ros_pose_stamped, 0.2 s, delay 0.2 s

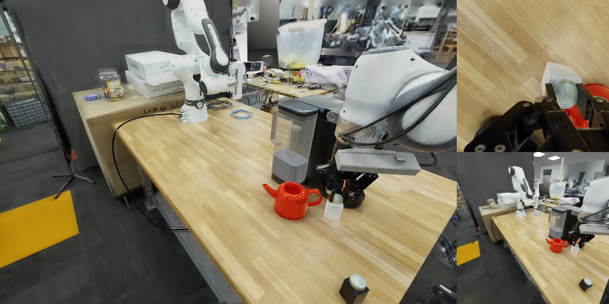R 432 212 150, 2 0 -100, 56 83 1, 28. Camera 165 645 536, 78 -37 -50, -44 -90 -2
pose: {position: {x: 0.4322, y: 0.2120, z: 0.1504}, orientation: {x: 0.294, y: 0.956, z: 0.001, w: 0.010}}
gripper: {position: 0.0280}

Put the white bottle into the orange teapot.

pose: {position: {x: 0.5556, y: 0.2261, z: 0.1840}, orientation: {x: 0.414, y: 0.910, z: 0.000, w: -0.002}}
gripper: {position: 0.0001}
